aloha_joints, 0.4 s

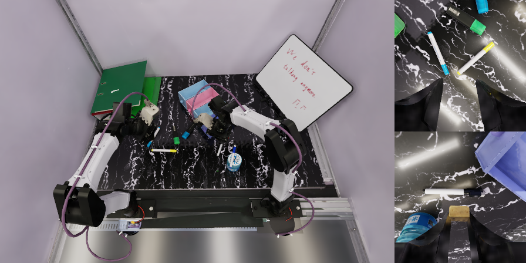R joints 35 107 80 -51 -10 -36, 298 -90 72, 9 26 -96, 95 -31 0, 20. L joints -7 68 57 -43 21 32, 281 227 165, 51 -43 -75, -70 -71 -7, 45. Camera -193 -18 955, 52 4 -85, 0 -100 -4
[-0.122, 1.181, 0.992, -0.746, 0.374, 0.557, 0.53, 0.612, 1.861, 1.399, -0.886, -0.175, -0.627, 0.24]

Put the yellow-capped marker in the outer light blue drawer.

[-0.180, 1.309, 1.014, -0.798, 0.443, 0.780, 0.53, 0.522, 1.986, 1.748, -1.042, -0.179, -0.516, 0.00]
